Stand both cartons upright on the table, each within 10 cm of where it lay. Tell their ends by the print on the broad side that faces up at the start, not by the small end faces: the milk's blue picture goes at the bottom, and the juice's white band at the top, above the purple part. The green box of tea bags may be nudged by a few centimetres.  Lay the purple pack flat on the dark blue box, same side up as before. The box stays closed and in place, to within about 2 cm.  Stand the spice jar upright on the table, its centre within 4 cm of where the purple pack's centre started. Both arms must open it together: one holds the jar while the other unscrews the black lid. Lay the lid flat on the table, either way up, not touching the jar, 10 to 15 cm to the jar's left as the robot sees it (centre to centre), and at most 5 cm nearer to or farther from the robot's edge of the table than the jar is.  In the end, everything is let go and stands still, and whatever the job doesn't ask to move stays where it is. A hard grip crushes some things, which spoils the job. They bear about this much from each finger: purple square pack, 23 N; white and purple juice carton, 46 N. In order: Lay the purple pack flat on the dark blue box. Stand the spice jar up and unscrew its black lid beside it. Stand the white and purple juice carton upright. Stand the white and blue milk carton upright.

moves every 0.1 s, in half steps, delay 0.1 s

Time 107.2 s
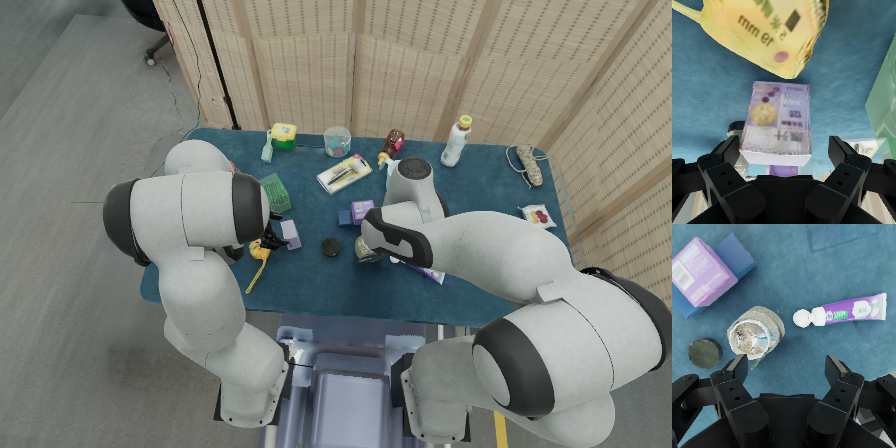C563 R541736359500600500586500448075e567607264 L462756377568570522470500595085e447613307

L463428486500476500500
L457450484500470500500
L453464486500464500500
L445486483500462500500
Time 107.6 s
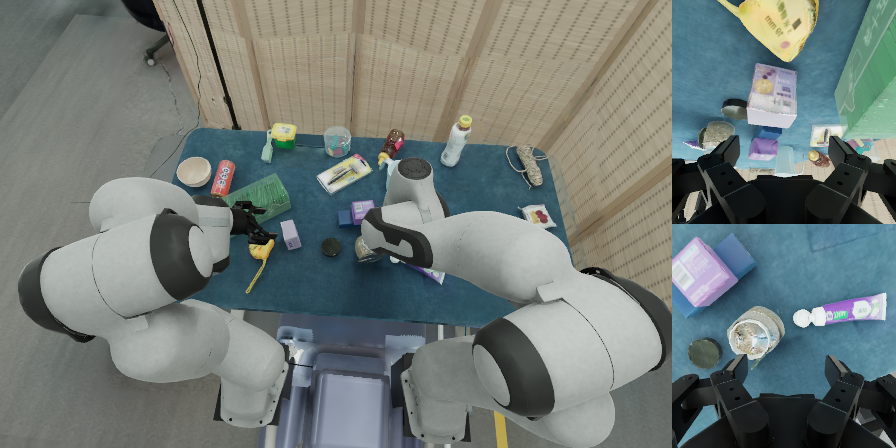C563 R541736359500600500586500448075e567607264 L453742375563569535451500587085e433608284

L443492485500462500500
L439498485500464500500
L437500485502464500500
L439500485502462498500
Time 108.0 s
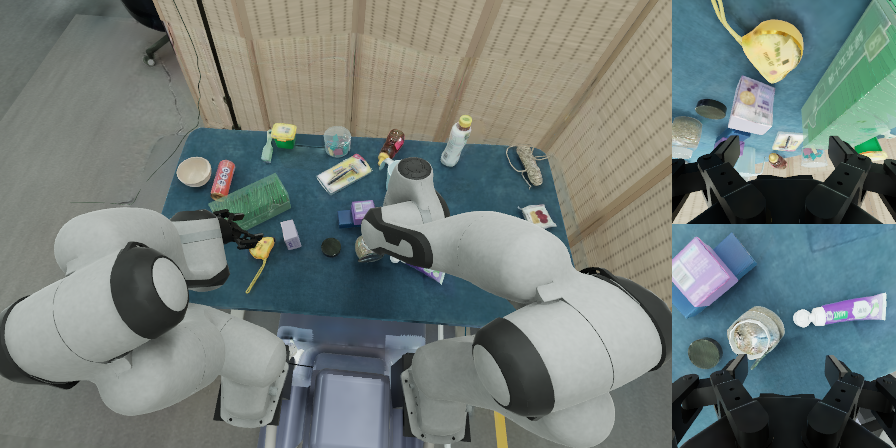C563 R541736359500600500586500448075e567607264 L439741372550570551429500570085e428609272

L439500483502462500500
L437498485502462500500
L435498487502462500500e503502478
L437500485502464500500e505502486
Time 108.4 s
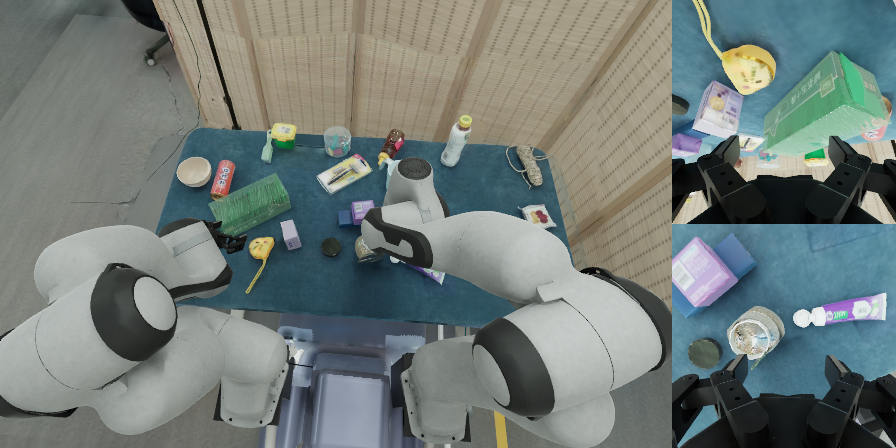C563 R541736359500600500586500448075e567607264 L425741369534569564411500546085e427611265

L437500485502462500500
L437500487502462500500
L435498487504462502500
L433500487502462502500
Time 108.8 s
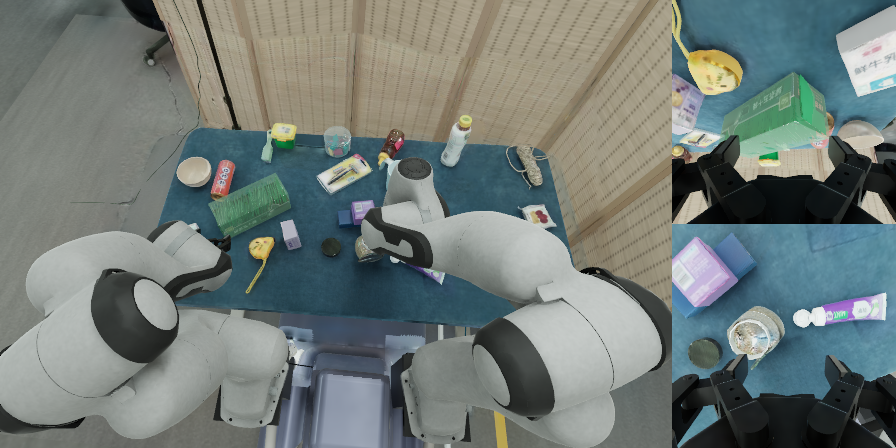C563 R541736359500600500586500448075e567607264 L412741366514568572402500520085e428611263

L433502487502462500500
L439510489500462500500
L445516489500466500500
L470514495500478502500
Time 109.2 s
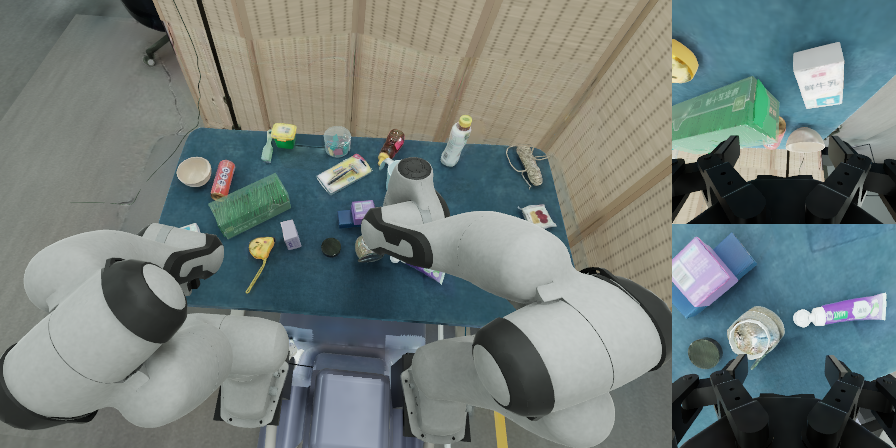C563 R541736359500600500586500448075e567607264 L398742362494568573400500491085e431609266

L480516499502484502500
L482520497502480500500
L480524495500482500500
L486518499500486500500
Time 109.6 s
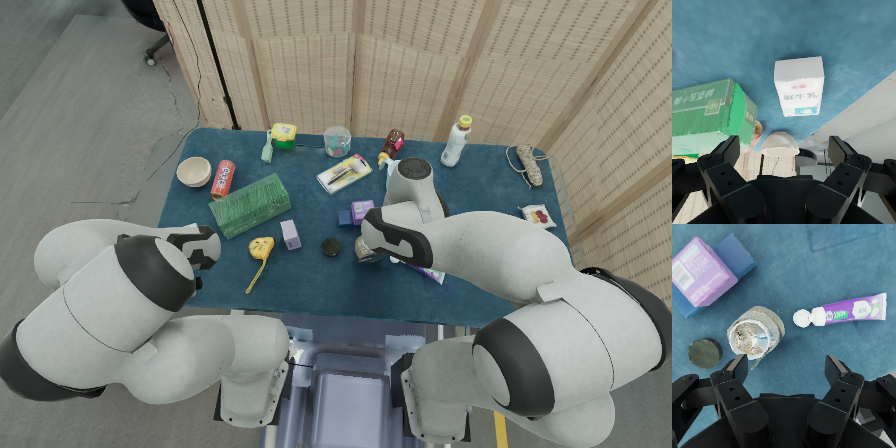C563 R541736359500600500586500448075e567607264 L393746361483567572403500477085e432608273

L490508500500492500500
L492508498500494502500
L492510500502492500500
L490514500502492500500
